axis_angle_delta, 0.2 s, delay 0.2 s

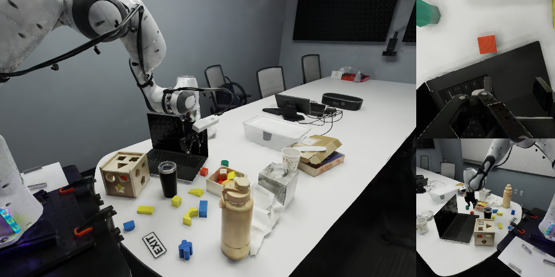R 639 78 123, 3 -3 -100, -98 -18 -2, 54. Camera 118 -656 629, 58 69 -44, 76 -64 -2

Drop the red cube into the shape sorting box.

position: 2.9 -1.8 -4.0; rotation: 0.15 0.23 0.96 8.1; gripper: 5.9
